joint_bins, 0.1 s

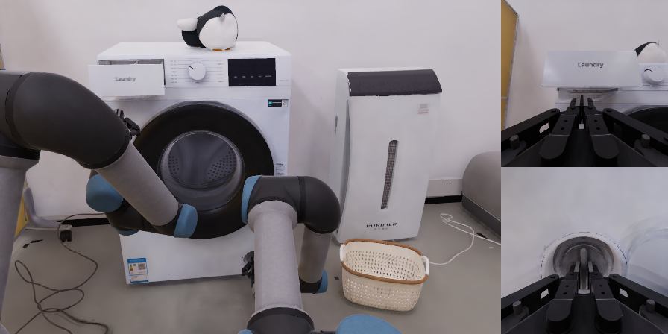R joints -188 -12 79 -68 82 -174, 825 -199 87, 100 0 0, 0 -100 -10, 8. L joints -205 -63 115 -256 -67 10, 643 202 719, 93 0 38, 0 -100 0, 1. Camera -414 0 991, 91 -13 -38, -14 -99 0

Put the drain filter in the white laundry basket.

128 128 128 128 128 124 0 128 128 128 128 128 128 0
